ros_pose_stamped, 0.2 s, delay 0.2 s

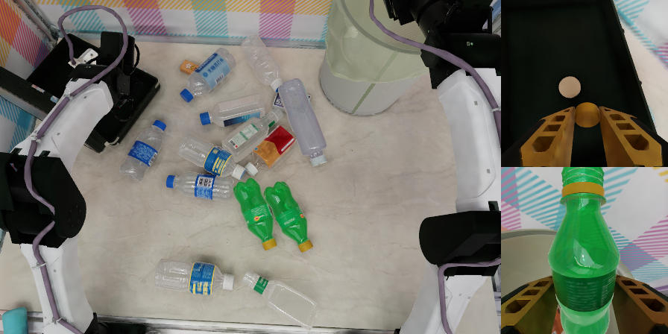R 677 -274 302, 95 5 -32, 21 -84 49, 58. L 565 351 41, 40 43 -81, 80 -60 7, 30. Camera 157 -6 753, 30 1 -95, 5 -100 0
right_pose: {position: {x: 0.6770, y: -0.2742, z: 0.3019}, orientation: {x: 0.777, y: 0.240, z: 0.564, w: 0.144}}
right_gripper: {position: 0.0581}
left_pose: {position: {x: 0.5647, y: 0.3510, z: 0.0410}, orientation: {x: -0.845, y: -0.436, z: -0.290, w: 0.105}}
left_gripper: {position: 0.0295}

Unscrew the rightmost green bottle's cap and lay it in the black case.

right_pose: {position: {x: 0.6761, y: -0.2733, z: 0.3014}, orientation: {x: 0.778, y: 0.242, z: 0.562, w: 0.143}}
right_gripper: {position: 0.0505}
left_pose: {position: {x: 0.5628, y: 0.3521, z: 0.0403}, orientation: {x: -0.843, y: -0.439, z: -0.289, w: 0.112}}
left_gripper: {position: 0.0230}
